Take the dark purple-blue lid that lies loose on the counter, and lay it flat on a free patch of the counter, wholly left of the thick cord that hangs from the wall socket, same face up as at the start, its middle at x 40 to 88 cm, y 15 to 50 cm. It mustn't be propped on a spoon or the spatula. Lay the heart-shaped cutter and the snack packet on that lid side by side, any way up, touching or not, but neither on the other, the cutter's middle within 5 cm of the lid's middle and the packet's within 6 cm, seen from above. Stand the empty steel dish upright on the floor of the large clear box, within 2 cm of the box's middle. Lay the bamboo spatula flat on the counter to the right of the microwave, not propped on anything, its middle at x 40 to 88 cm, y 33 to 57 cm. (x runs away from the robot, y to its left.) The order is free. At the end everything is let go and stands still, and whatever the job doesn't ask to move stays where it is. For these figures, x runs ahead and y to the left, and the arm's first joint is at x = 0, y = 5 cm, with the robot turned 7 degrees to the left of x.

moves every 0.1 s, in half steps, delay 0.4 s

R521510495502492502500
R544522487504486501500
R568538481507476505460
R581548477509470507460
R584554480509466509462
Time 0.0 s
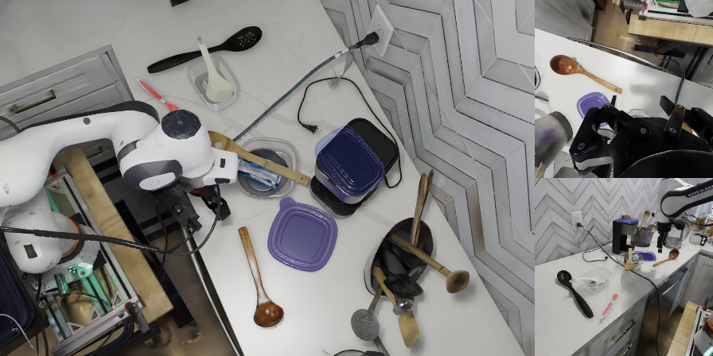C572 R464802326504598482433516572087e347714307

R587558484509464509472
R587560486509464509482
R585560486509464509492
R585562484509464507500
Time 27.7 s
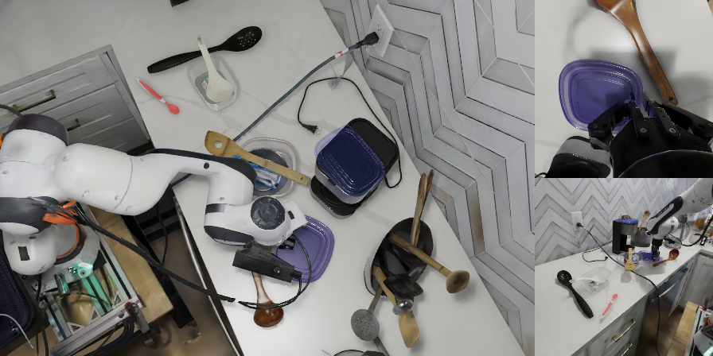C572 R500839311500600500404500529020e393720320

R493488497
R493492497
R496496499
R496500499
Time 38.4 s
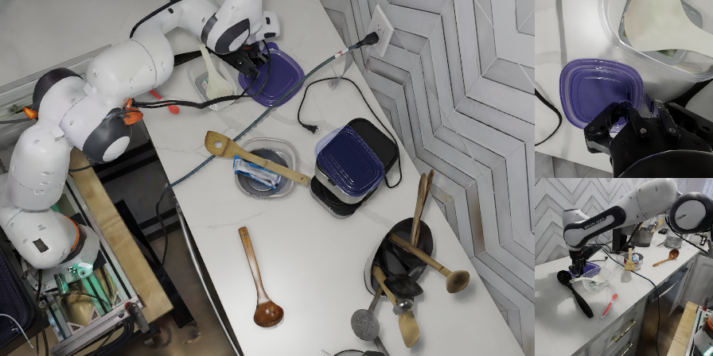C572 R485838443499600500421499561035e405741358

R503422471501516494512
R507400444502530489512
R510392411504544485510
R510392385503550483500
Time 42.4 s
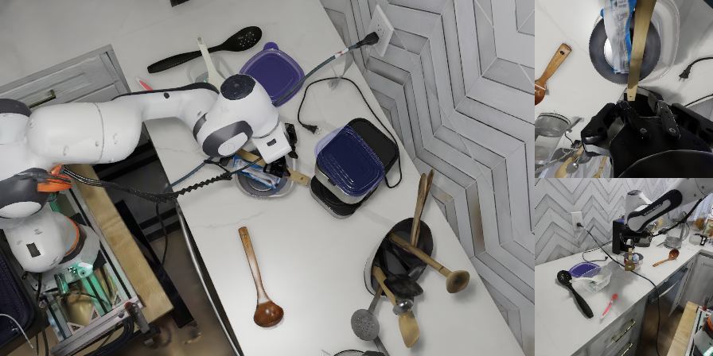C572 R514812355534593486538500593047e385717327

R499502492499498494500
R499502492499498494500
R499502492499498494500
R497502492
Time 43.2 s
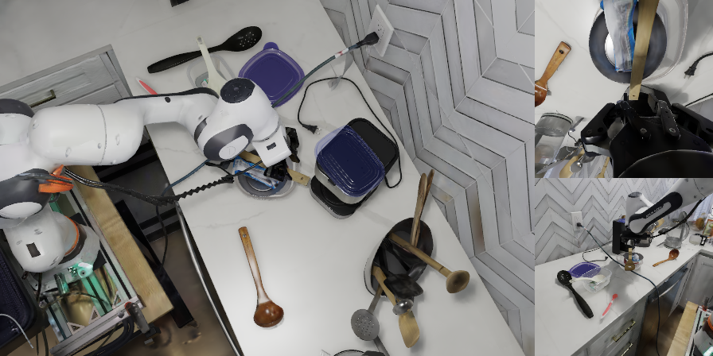C572 R515814353536592484540500592047e385717327

R496494501
R496498503
hold
hold
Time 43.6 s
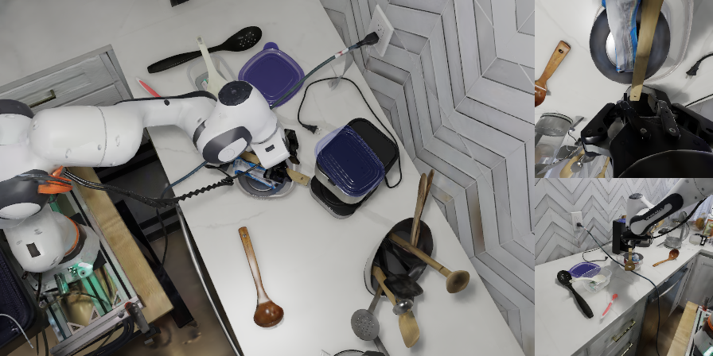C572 R515814353537592484539500592047e385717326

hold
hold
hold
R508516499
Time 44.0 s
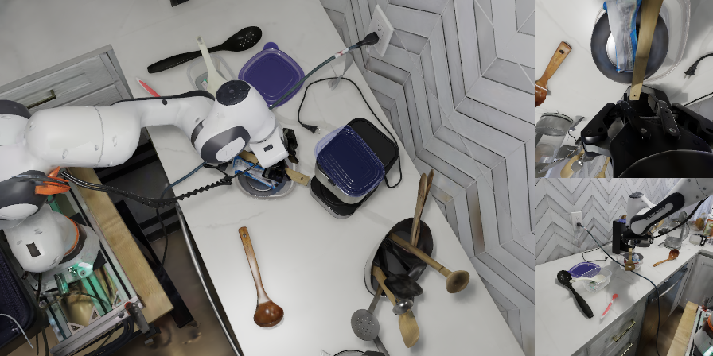C572 R514813353537592485539500592047e384717326

R512528498
R512530498
R518534499500502498500
R520534499
R520532501
R520530499
R518524499
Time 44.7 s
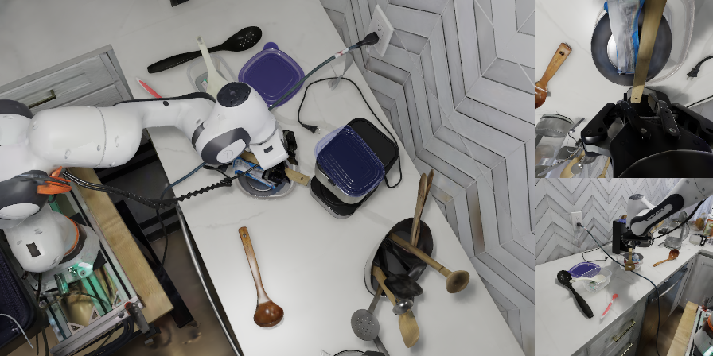C572 R514816352537592484540500592047e385717326

R520522499
R520522499
R520524499
R518520499
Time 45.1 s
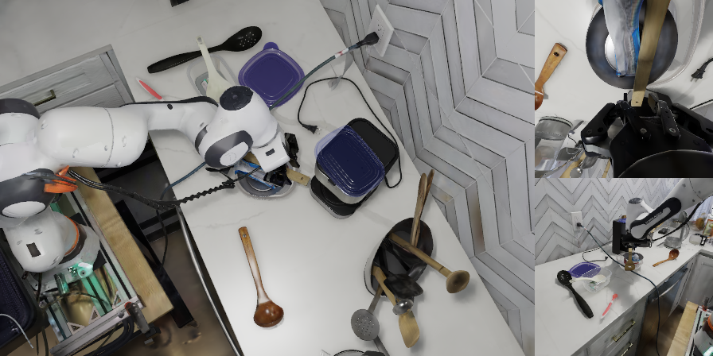C572 R515820352537592484540500592047e387718327

R516514499
R516508499
R514506500
R514504500
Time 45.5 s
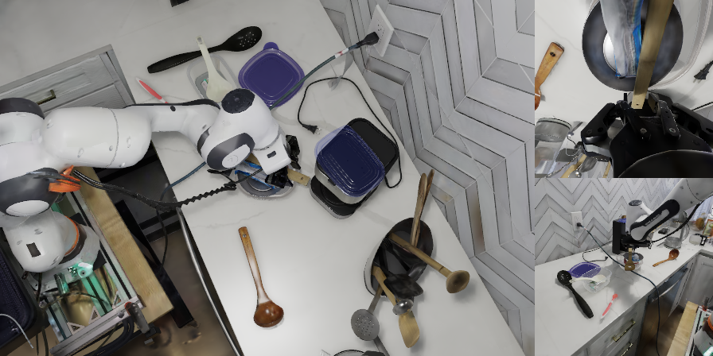C572 R516822352537592484540500592047e388719328

R512502500
R510500500
R509498503
R505498503
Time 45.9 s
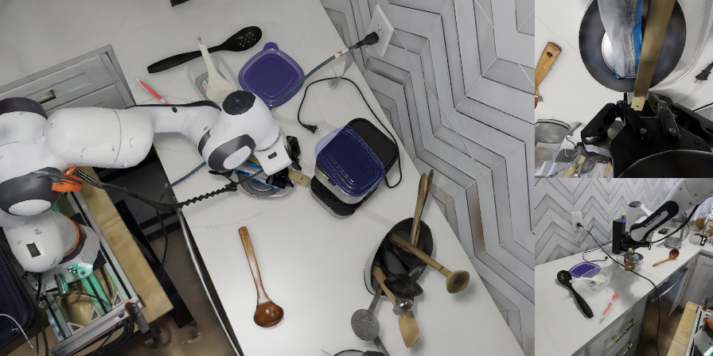C572 R516823352537591484540500592047e389719328

R500500502500500502460
R498500502500500502460
R496500501500500502460
R496500501500500502467
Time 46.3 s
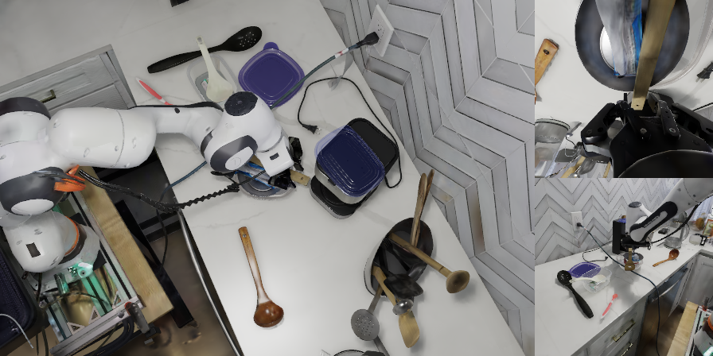C572 R518823351538591484540499592047e390720329

R496500501500500502475
R496500501500500502475
R496500501500500502475
R496500501
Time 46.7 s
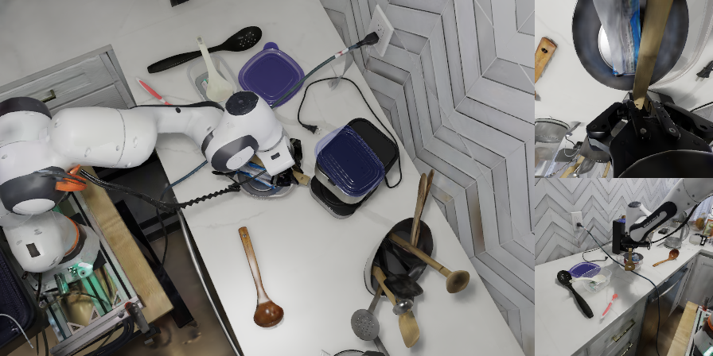C572 R518823352538591484540499592026e390720329

R496500501
R496500501
hold
hold
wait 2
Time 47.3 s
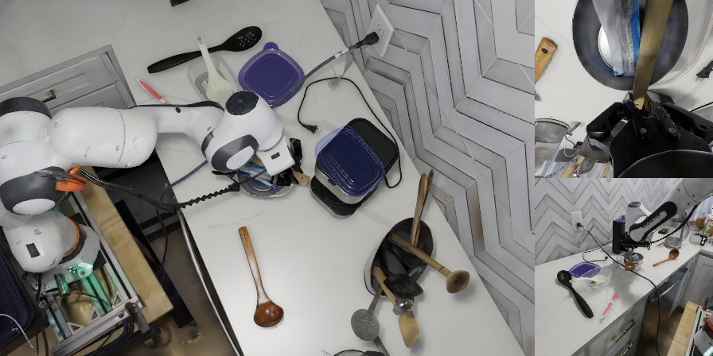C572 R518823352538591484540500592025e390720329

hold
R490482512
R483462523
R465432548500494500490
